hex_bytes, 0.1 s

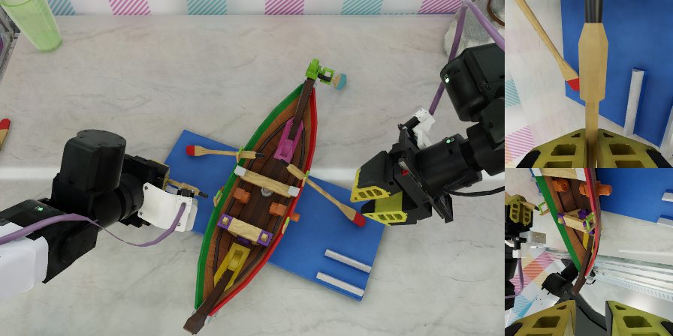R 128 506 214, -72 68 -10, 64 61 -47, 19. L -160 619 307, 32 71 62, -27 70 -66, 5. Camera 714, -2 89 46, 100 2 0

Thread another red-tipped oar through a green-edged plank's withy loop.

7FB807800800800800C8E7FD7FE803800800800FFF
